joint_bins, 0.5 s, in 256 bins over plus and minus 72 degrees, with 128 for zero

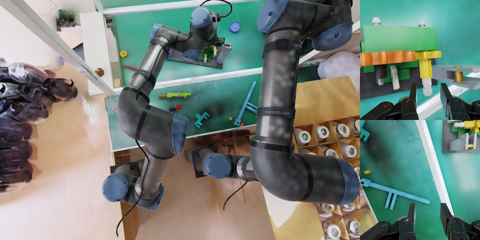R joints -106 -94 -78 -99 91 -89, 458 -507 379, 0 1 -100, 95 -31 0, 33. L joints -119 -132 -64 -54 69 -14, 624 -368 163, 10 -46 -88, -35 -85 40, 31. Camera 140 -14 994, 13 -11 -99, -18 -98 8

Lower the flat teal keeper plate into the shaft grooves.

123 124 132 128 128 123 97 137 146 89 133 100 207 92
